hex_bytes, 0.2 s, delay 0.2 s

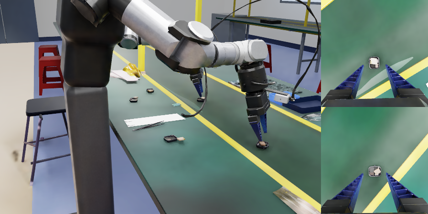R 351 456 981, 31 94 -17, -50 1 -87, 70. L 199 459 1460, 34 94 -7, -20 0 -98, 69. Camera 501, 0 34 94, 100 0 0

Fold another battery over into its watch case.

7978297A182976F76451F79A7E87988647D1801536
